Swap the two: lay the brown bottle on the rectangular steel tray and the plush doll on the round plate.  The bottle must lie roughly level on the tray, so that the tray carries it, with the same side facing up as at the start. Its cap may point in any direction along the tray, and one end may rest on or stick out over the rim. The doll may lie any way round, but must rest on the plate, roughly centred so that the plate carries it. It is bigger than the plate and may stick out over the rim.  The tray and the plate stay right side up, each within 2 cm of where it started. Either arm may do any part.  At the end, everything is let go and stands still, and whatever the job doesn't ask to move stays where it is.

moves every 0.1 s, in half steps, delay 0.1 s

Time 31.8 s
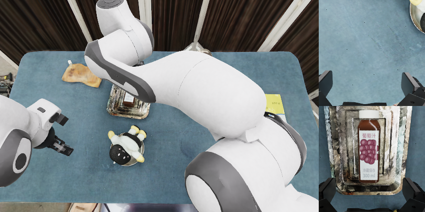C568 R470675348499600492599500486084e538584257 L420671282500600500587500450085e427546181

hold
hold
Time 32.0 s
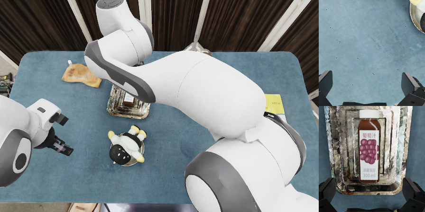C568 R470675348499600492599500487084e538584257 L420671282500600500587500450085e427546181

hold
hold
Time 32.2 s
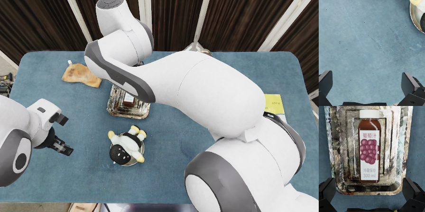C568 R470676348499600492599500487084e538585257 L420671282500600500587500450085e427546181

done
